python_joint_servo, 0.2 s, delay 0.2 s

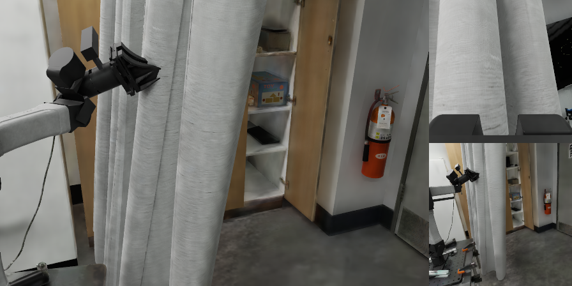R joints 55 93 90 43 54 -12, 368 280 519, 92 -9 37, 4 -94 -34, 7. Camera 321 -607 708, 17 91 -38, 98 -18 0
arm.servo_j([0.967, 1.629, 1.575, 0.751, 0.947, -0.217])
arm.gripper.move(0.007)

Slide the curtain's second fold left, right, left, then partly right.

arm.servo_j([1.040, 1.760, 1.768, 0.737, 0.835, -0.230])
arm.gripper.move(0.000)
